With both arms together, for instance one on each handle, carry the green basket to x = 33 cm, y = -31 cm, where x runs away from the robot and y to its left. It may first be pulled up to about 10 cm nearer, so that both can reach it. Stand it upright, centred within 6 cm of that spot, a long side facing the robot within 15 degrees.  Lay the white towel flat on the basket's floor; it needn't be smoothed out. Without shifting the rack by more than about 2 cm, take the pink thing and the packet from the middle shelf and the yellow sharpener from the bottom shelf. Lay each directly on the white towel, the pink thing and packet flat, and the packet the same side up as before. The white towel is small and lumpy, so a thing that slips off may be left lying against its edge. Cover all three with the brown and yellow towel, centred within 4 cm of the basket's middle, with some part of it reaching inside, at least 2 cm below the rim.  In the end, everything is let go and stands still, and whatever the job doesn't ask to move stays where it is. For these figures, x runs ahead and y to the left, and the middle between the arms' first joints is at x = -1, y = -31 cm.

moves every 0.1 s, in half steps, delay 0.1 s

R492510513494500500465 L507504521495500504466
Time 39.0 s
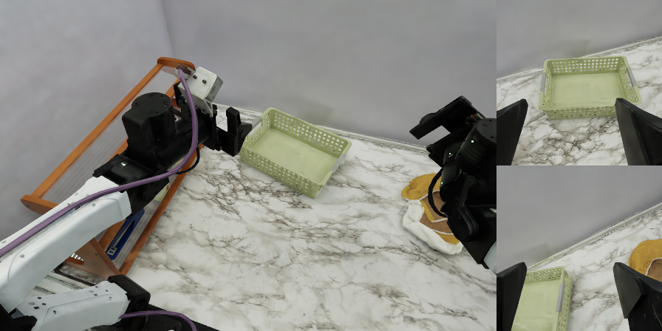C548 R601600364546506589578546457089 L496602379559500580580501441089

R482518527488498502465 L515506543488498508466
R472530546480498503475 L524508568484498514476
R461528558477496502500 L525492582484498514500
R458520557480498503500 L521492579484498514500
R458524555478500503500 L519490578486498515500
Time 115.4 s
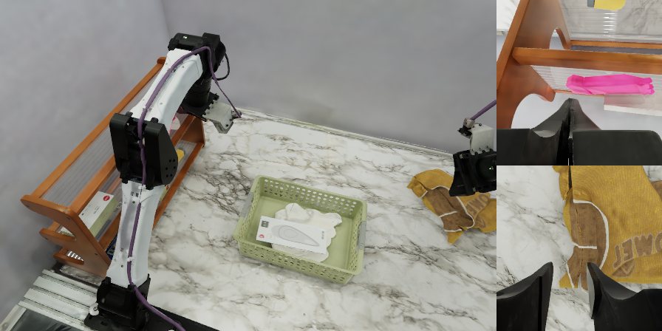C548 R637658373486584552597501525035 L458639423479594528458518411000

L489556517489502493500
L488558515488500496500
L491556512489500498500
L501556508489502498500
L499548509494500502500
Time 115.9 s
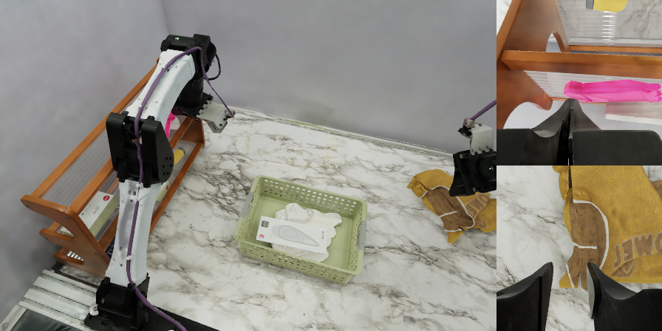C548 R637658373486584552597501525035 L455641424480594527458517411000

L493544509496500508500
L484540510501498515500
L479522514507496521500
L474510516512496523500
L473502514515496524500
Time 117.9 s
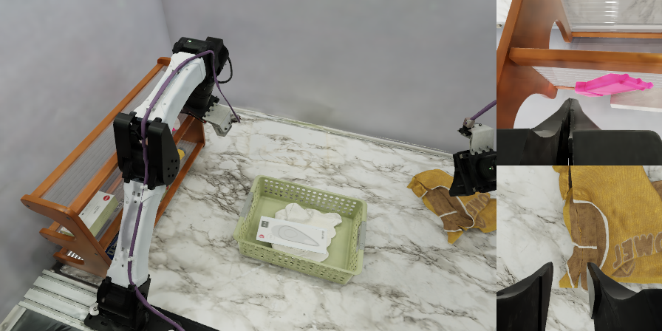C548 R637658373486584552597501525035 L459639423471591529455514412000

L525472426489504498500
L516476431491504499500
L513484447493502498500
L512500456492502501500
L513508464490502501500
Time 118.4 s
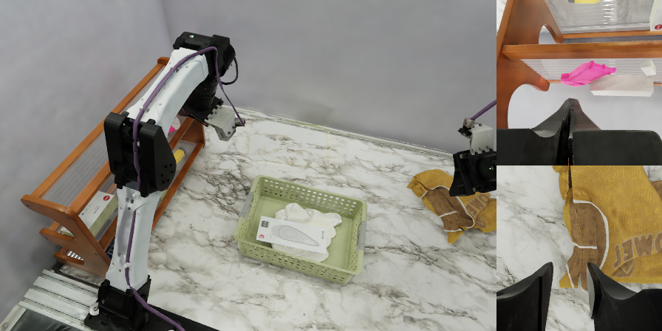C548 R637658373486584552597501525035 L462633413472592528452512413000

L513510466490502501500
L514504468494502500500
L512502466494500500500
L510500467
L511498471496500499500
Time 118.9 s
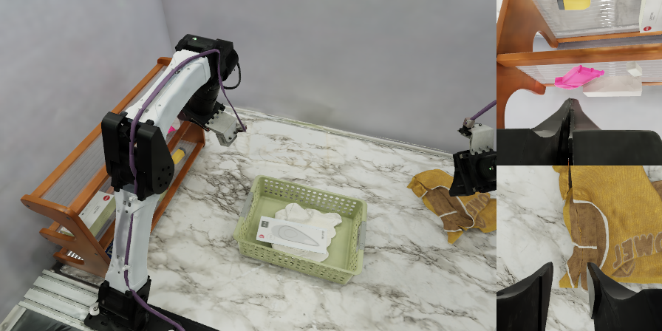C548 R637658373486584552597501525035 L463632409471592526450509414000

L508504474494500500500
L507506478
L507508483
L505510483
L505510483
L505510483
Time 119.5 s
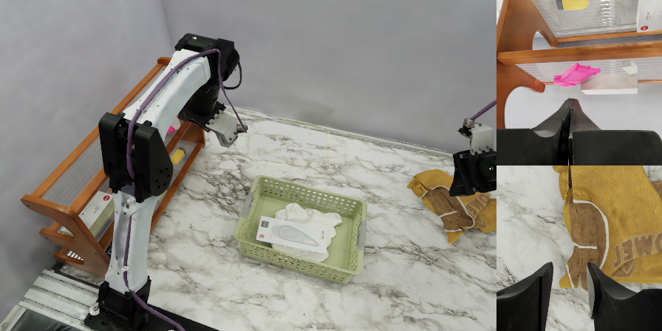C548 R637658373486584552597501525035 L463632407471592526449508414000

L505508485
L505502490
L502500495
hold
hold
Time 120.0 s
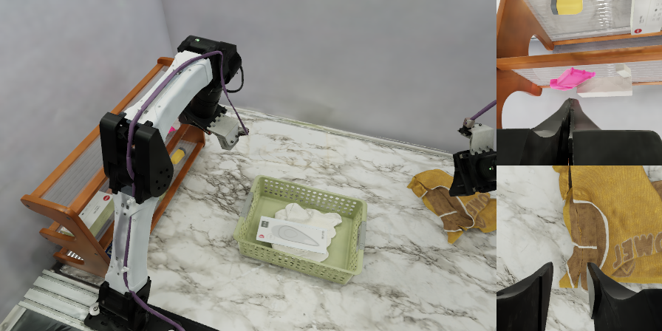C548 R637658373486584552597501525035 L464633406471592524450506414000

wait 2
L500500500500500500540
L498500501500500500540
L498500501500500500540
L498500501500500500540
L498500501500500500540
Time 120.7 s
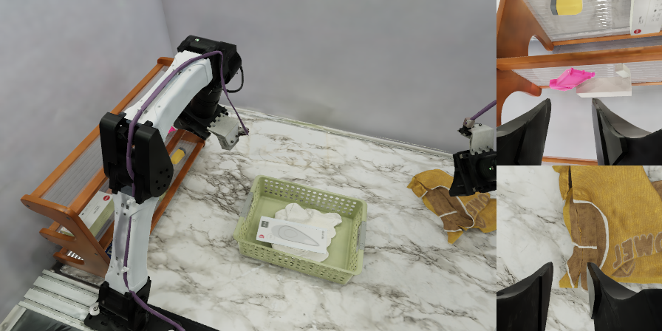C548 R637658373486584552597501525035 L464633406471593524450506414048

L499500503500500500533
L498500501500500500511
L501500502500500500506
hold
hold
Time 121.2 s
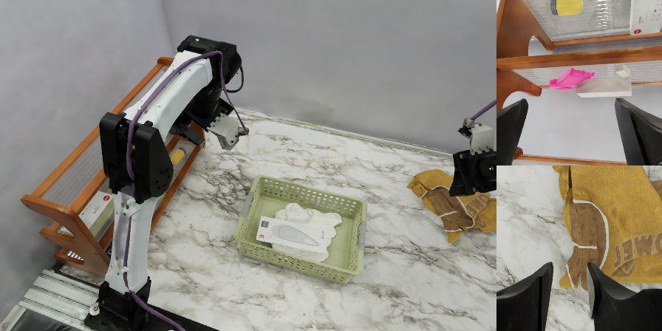C548 R637658373486584552597501525035 L464633405471593524450506414088

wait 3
L488510515500502500500
L478522527500504500500
L467534539500508500500
L460546548499510503500
L456542551502512506500
L461534552506514506500
L461530547510514511500
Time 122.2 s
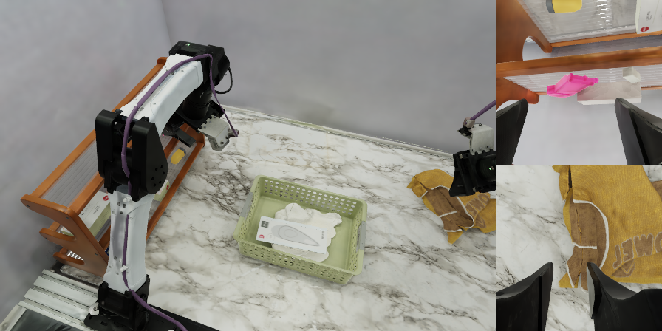C548 R637658373486584552597501525035 L457639411470593523447504415088

L460522544513514512500
L458508542517514517500
L456494543521512518500
L463488539520510516500
L470494534517508513500
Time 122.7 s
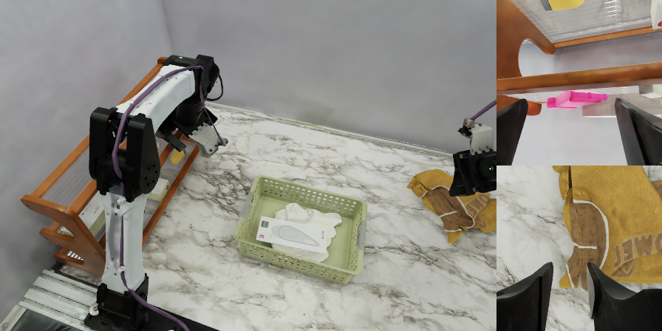C548 R637658373486584552597501525035 L451644415467590528441504419088

L475500530513506512500
L477504525510504511500
L481502519510502509500
L481506517507500508500
L482508515507500508500
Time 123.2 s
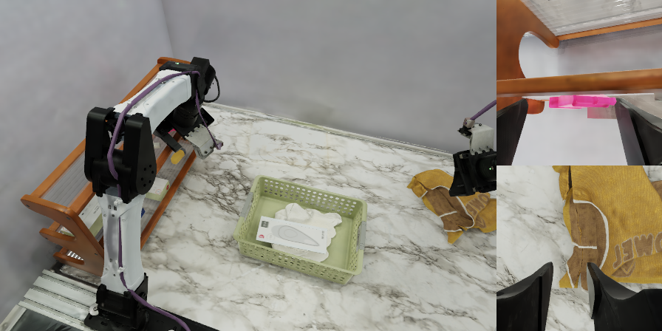C548 R637658373486584552597501525035 L450646418466588532439505421088

L482508515506500506500
L481510513505500507500
L483504512505500507500
L484502510505500507500
L486502507505500507500
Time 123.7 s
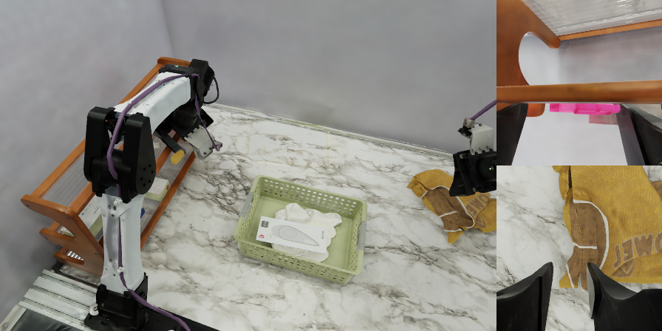C548 R637658373486584552597501525035 L449647419466588533439506421088

L486502507503500508500
L487502505502500506500
L489502504
L491502503
L494502502
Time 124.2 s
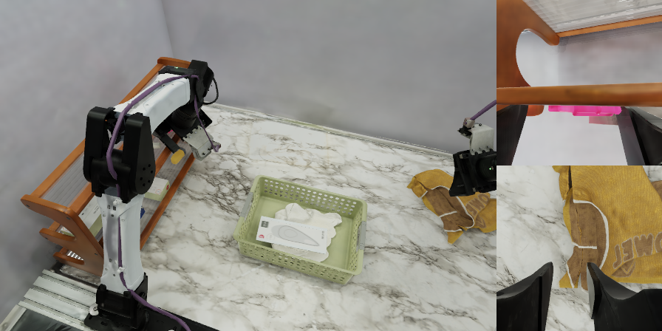C548 R637658373486584552597501525035 L447647419464586534439505421088

hold
hold
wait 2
L502502499500500500495
L502502499500500500495
L502500499500500500493
